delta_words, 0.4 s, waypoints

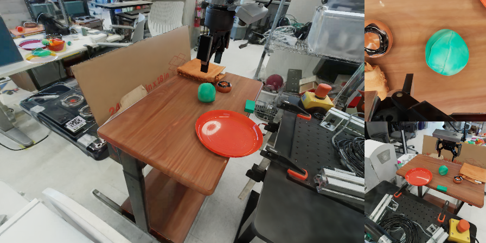R 103 224 534, 0 100 0, -55 0 -83, 87. Camera 347, 4 64 76, 100 -6 0

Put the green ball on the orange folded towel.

R right 2 down 87 near 2 tipaway 0
